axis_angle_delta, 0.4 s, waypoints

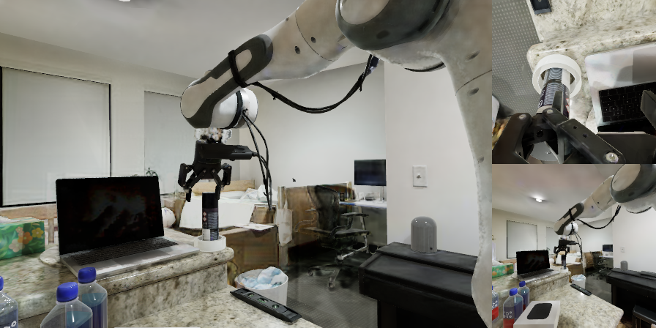R 701 -91 279, 30 -7 -95, 22 98 0, 82. Camera 23 399 365, 72 -70 1, -70 -72 -1

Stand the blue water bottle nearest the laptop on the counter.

position: -6.9 11.8 -2.9; rotation: 0.25 0.97 0.06 2.9; gripper: 8.2
